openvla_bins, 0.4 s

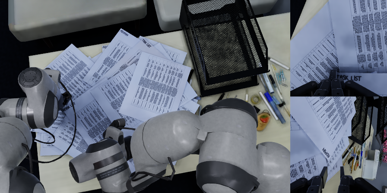R 42 139 1165, 73 -27 63, 45 -50 -74, 28. L -329 47 1245, 1 28 96, 78 -60 17, 0. Camera 1261, 0 -28 -96

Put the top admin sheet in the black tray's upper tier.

128 128 128 128 128 128 80 128 130 133 128 128 128 0
